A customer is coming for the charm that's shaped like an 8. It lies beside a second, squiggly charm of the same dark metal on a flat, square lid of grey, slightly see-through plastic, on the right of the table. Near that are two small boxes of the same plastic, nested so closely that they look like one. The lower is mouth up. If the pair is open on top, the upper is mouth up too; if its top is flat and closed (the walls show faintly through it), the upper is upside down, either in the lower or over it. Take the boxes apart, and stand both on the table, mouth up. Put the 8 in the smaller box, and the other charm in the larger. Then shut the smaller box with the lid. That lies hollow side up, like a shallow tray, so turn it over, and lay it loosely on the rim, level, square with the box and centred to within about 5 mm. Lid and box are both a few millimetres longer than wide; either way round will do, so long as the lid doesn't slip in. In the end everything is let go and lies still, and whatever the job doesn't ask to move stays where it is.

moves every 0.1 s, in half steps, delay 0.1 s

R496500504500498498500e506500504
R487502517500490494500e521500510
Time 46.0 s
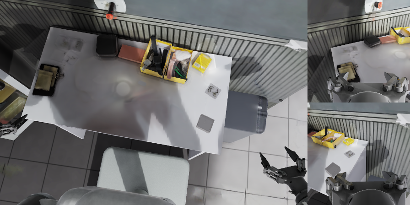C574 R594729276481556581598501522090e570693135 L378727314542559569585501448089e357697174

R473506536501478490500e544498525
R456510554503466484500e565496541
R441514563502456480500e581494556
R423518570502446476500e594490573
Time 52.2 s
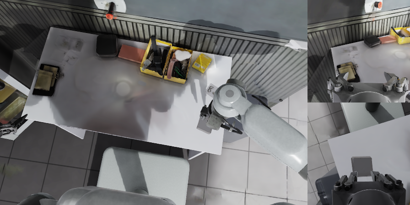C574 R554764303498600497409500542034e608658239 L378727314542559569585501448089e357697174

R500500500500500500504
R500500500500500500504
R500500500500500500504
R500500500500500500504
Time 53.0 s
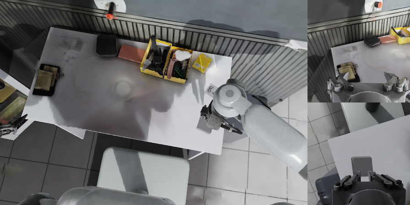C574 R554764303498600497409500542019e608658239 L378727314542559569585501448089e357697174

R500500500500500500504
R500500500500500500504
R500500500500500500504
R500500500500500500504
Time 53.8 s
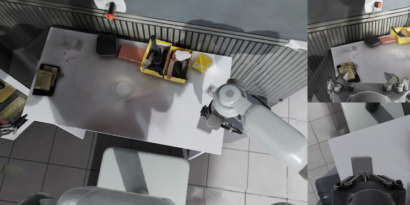C574 R554764303498600497409500542004e608658239 L378727314542559569585501448089e357697174

R500500500500500500504
R500500500500500500504
hold
hold
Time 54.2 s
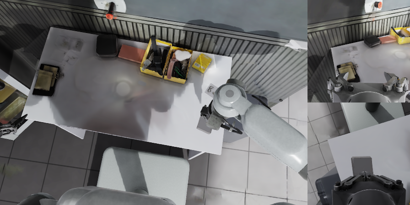C574 R554764303498600497409500542000e608658239 L378727314542559569585501448089e357697174

R500504500500500500540
R502510500500500500540
R502514500500500500540
R502514498500500500540
R502514498500500500538e494484504
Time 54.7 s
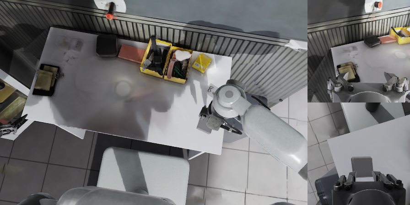C574 R554765303498600497409500542048e608658240 L378727314542559569585501448089e357697174

R502512500500502500525e492482507
R506506502500500498510
R502506502
R502508502
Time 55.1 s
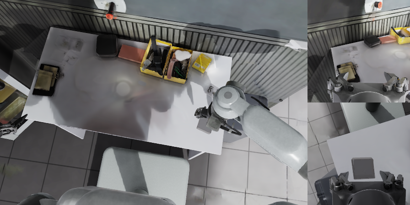C574 R554767302498600497409500542079e608656240 L378727314542559569585501448089e357697174

R502508500
R502506500
Re496492502
Re496490502
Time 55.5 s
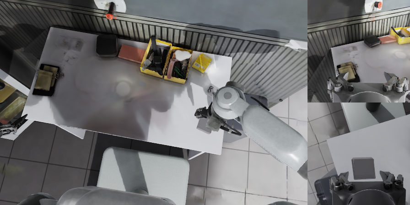C574 R554769302498600497409500542079e608656241 L378727314542559569585501448089e357697174

hold
hold
hold
R496514498500500500492
R496526494500500500492
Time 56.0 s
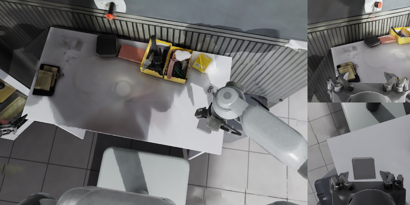C574 R554769303498600497409499542077e607656241 L378727314542559569585501448089e357697174

R497528490498500500494
R497524492
R500522496
R502522496
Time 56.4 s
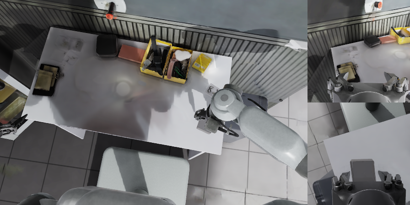C574 R554773302498600497409499542072e607657242 L378727314542559569585501448089e357697174

R502514496500500500492
R502506498500500500492
R500502498500500500484
R500502498500500500484
